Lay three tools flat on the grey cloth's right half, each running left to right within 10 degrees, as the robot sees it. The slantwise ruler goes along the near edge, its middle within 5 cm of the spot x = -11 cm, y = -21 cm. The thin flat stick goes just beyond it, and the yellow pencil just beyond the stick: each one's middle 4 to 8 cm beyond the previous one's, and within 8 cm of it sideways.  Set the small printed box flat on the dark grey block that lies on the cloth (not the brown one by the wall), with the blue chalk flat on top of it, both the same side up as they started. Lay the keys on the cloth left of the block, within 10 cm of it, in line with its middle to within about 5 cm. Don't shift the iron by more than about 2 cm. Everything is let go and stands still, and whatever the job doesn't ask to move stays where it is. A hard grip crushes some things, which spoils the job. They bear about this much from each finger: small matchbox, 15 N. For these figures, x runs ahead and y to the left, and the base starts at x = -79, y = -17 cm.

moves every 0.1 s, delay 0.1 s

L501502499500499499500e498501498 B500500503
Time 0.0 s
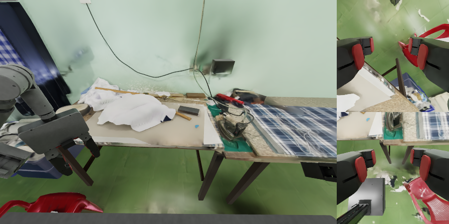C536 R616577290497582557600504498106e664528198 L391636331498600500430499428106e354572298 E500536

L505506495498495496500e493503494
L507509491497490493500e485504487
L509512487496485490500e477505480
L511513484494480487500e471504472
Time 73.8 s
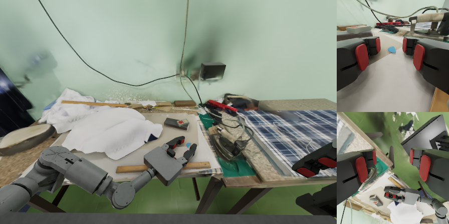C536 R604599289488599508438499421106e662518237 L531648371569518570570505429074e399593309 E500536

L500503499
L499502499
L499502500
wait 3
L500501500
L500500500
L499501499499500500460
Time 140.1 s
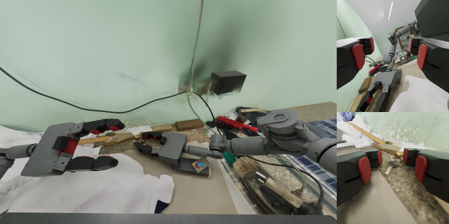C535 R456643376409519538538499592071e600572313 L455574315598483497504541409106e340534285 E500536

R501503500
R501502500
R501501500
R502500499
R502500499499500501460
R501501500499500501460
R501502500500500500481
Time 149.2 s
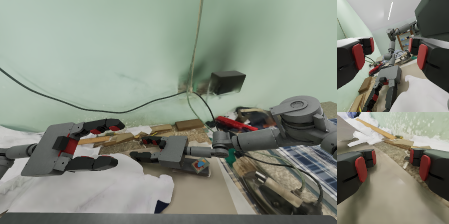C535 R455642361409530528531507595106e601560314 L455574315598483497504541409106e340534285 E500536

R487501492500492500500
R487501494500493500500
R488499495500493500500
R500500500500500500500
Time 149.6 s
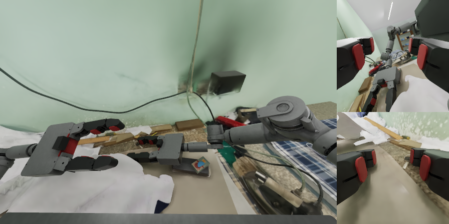C535 R450642359406530519522507597106e593557315 L455574315598483497504541409106e340534285 E500536

R500500500500500500500
hold
hold
hold
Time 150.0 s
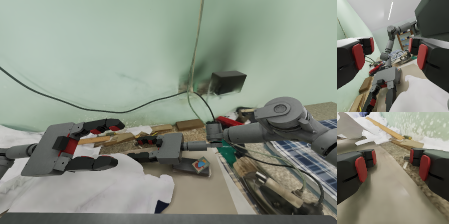C535 R451642359406530519522507597106e592557314 L455574315598483497504541409106e340534285 E500536

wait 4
R498500497
R496499495500498500500
R496499497
R496499498
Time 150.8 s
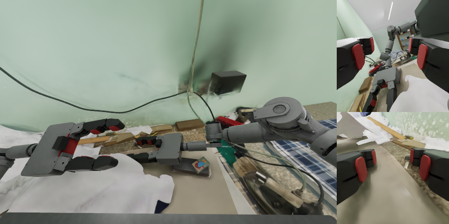C535 R449642358406530517520507598106e591556314 L455574315598483497504541409106e340534285 E500536

R499494501
R502489503500502500500
R503490503e513496501
R502492508501503501500e515505501
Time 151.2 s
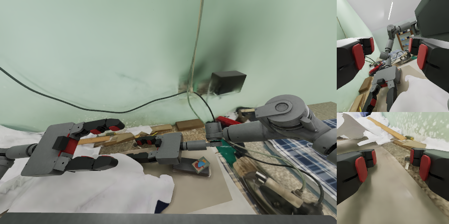C535 R450640358406530518521508597106e593555314 L455574315598483497504541409106e340534285 E500536

R501493512503504502500
R501492513503505503500
R501497510502504502500
R500500507501503501500
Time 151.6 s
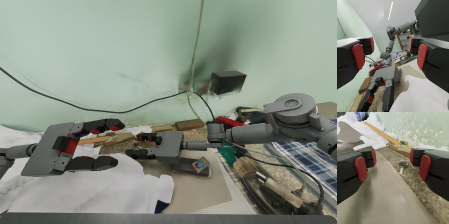C535 R450637363407527525527505596106e597558315 L455574315598483497504541409106e340534285 E500536

R500500505
R500500504501502501500
R500500504e507512500
R500501504501502501500
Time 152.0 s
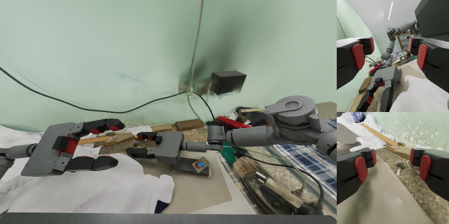C535 R450636365407525528530504595106e600562314 L455574315598483497504541409106e340534285 E500536

R500501503
R500502503501501501500e500504500
R500500503
R500500503501502500500
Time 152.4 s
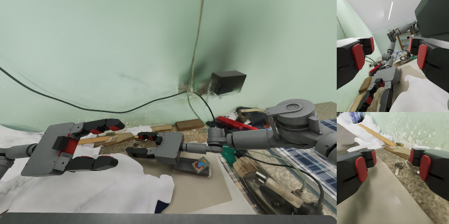C535 R450637365407524529531504595106e601565314 L455574315598483497504541409106e340534285 E500536

R499500502
R500500503
R500500503500501501500
R500500502e504509499
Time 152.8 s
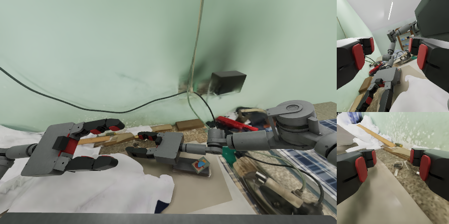C535 R450637366408523531533504594106e602566314 L455574315598483497504541409106e340534285 E500536

R500501502501501501500
R500501503
R500501503501501500500
hold
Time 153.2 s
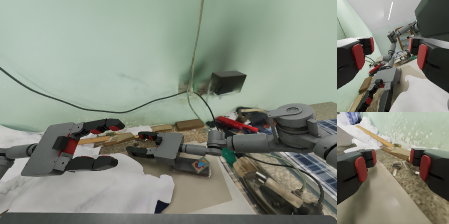C535 R450637368408522533534503594106e603569314 L455574315598483497504541409106e340534285 E500536

hold
hold
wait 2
R499503502501501500490
R498505504501501501490
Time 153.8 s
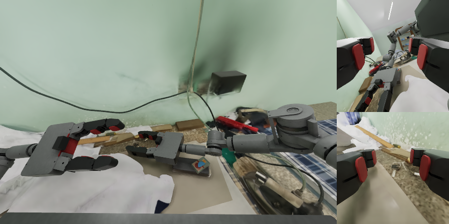C535 R449637368408522534535502594092e602570313 L455574315598483497504541409106e340534285 E500536

R498506504500500501506
R498505504
R498505503
R498504503
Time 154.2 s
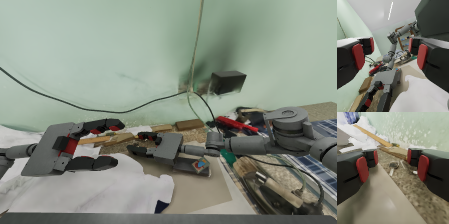C535 R449640370408521534535503594095e600572313 L455574315598483497504541409106e340534285 E500536

R498504502501500500479
R498504500501500500479
R499505500500500500510
R499504501
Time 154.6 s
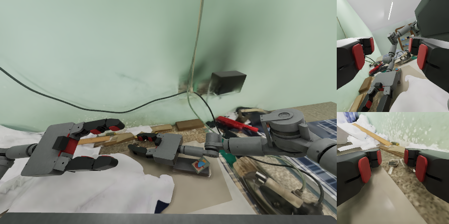C535 R448641371408521534535502594070e599573313 L455574315598483497504541409106e340534285 E500536

R499503500500500500505
R499503500
hold
R500502500
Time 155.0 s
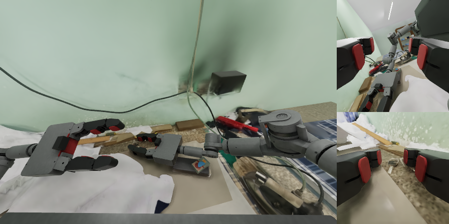C535 R448642371408521534535502594074e598574313 L455574315598483497504541409106e340534285 E500536

R500502500
R500502500
R500503500
R500503500
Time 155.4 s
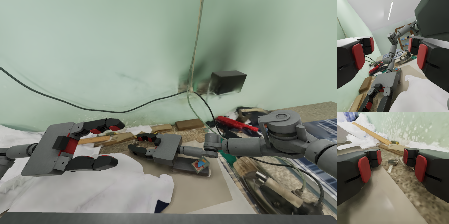C535 R448643371408521534535502594074e598575313 L455574315598483497504541409106e340534285 E500536

R500502499
R500502499
R500503500
R500503501
